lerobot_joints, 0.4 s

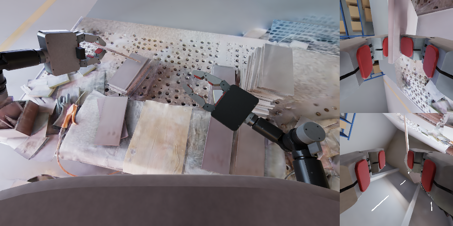R joints -99 107 -88 101 73 -54 -118, 518 -81 229, 65 76 0, -67 58 -46, 53. L joints 10 41 20 -70 14 -6 -16, 707 315 244, 77 -41 -49, -44 23 -87, 13. Torso joints 142. Base. Camera 79 -3 760, 47 1 -88, 0 -100 -1
{"right_j1.pos": -99.1, "right_j2.pos": 106.9, "right_j3.pos": -87.8, "right_j4.pos": 100.9, "right_j5.pos": 73.2, "right_j6.pos": -54.3, "right_j7.pos": -118.3, "right_grip.pos": 50, "left_j1.pos": 10.0, "left_j2.pos": 40.7, "left_j3.pos": 20.0, "left_j4.pos": -70.2, "left_j5.pos": 14.1, "left_j6.pos": -6.3, "left_j7.pos": -15.9, "left_grip.pos": 12, "t1.pos": 142.0, "forward.pos": 0.0, "left.pos": 0.0, "turn_left.pos": 0.0}

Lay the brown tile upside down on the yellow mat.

{"right_j1.pos": -99.1, "right_j2.pos": 106.9, "right_j3.pos": -87.8, "right_j4.pos": 100.9, "right_j5.pos": 73.2, "right_j6.pos": -54.3, "right_j7.pos": -118.3, "right_grip.pos": 48, "left_j1.pos": 10.0, "left_j2.pos": 40.7, "left_j3.pos": 20.0, "left_j4.pos": -70.2, "left_j5.pos": 14.1, "left_j6.pos": -6.3, "left_j7.pos": -15.9, "left_grip.pos": 12, "t1.pos": 142.0, "forward.pos": 0.0, "left.pos": 0.0, "turn_left.pos": 0.0}
